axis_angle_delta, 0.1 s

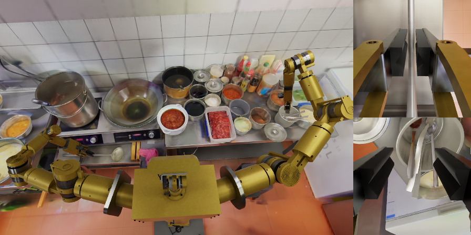R 433 -719 455, -6 -41 -91, 92 -38 11, 45. L 353 636 68, -1 -38 -93, -100 2 0, 9. Camera -181 -10 1428, 52 -1 -85, -5 -100 -2

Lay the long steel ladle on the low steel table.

right position: 0.0 0.0 0.0; gripper: 4.6
left position: 0.6 -0.1 -1.0; gripper: 0.0
